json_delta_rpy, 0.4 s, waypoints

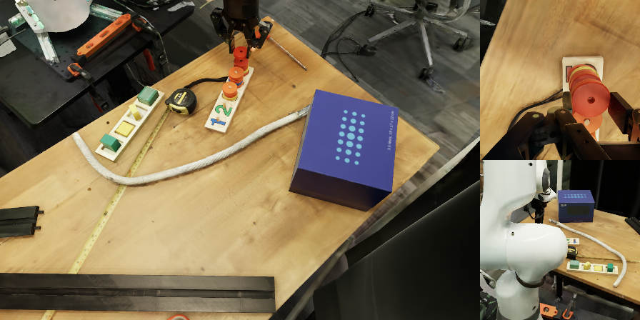R 503 181 87, 0 0 -100, 94 33 0, 35. Camera 878 -259 644, -29 34 -89, 76 65 0

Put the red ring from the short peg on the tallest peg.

{"arm": {"position": {"x": 1.5, "y": 0.7, "z": -6.6}, "rotation": {"roll": 0.1, "pitch": 0.1, "yaw": 0.1}, "grip": 0.00}}
